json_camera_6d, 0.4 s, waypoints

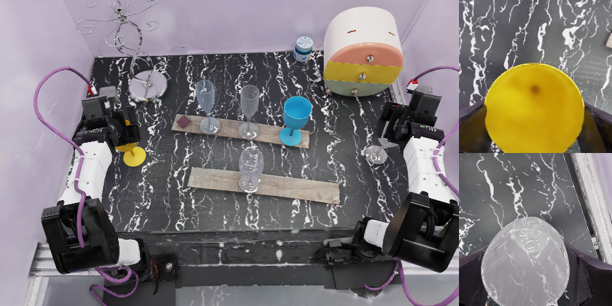R 467 -58 953, 25 -24 94, 94 27 -18, 68. L -318 -52 979, -12 -25 96, 98 -19 7, 79. Camera 962, -3 -47 -88
{"right": {"position": [0.467, -0.058, 0.953], "rotation": [0.214, -0.931, -0.297, 0.944, 0.275, -0.180], "gripper": 0.068}, "left": {"position": [-0.318, -0.052, 0.979], "rotation": [-0.166, -0.949, -0.270, 0.979, -0.191, 0.070], "gripper": 0.079}}

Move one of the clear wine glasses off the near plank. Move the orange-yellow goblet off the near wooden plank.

{"right": {"position": [0.466, -0.051, 0.962], "rotation": [0.213, -0.932, -0.294, 0.945, 0.273, -0.182], "gripper": 0.091}, "left": {"position": [-0.318, -0.050, 0.981], "rotation": [-0.165, -0.949, -0.267, 0.979, -0.190, 0.071], "gripper": 0.091}}
